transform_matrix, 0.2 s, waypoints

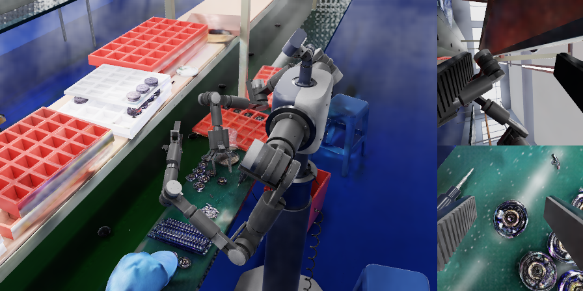R 323 -17 63, -28 40 -87, 82 57 0, 63. L 467 100 330, 29 -91 31, -7 30 95, 73. Camera -258 1455 1289, 31 -76 -56, -93 -38 0
right matrix: -0.501 0.819 -0.279 0.323 0.713 0.574 0.402 -0.017 0.490 0.002 -0.872 0.063; gripper: 0.063
left matrix: 0.955 -0.074 0.286 0.467 0.295 0.299 -0.908 0.100 -0.019 0.951 0.307 0.330; gripper: 0.073

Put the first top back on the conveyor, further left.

right matrix: -0.481 0.834 -0.270 0.334 0.726 0.552 0.411 -0.022 0.492 0.002 -0.871 0.062; gripper: 0.065
left matrix: 0.955 -0.075 0.286 0.467 0.295 0.299 -0.908 0.100 -0.017 0.951 0.307 0.330; gripper: 0.075
